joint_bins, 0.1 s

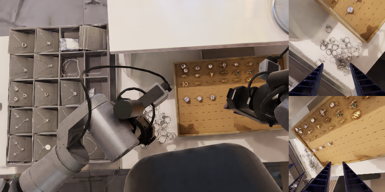R joints -4 -35 -1 -133 -50 101 -31, 277 -214 116, 25 26 -93, -46 -82 -35, 28. L joints -30 23 -42 -119 30 95 86, 291 7 77, 19 -31 -93, -85 -52 0, 61. Camera 116 29 1113, 22 -4 -97, -16 -99 0

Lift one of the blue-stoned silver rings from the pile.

127 119 132 129 121 122 136 70 127 128 127 131 131 127 128 148
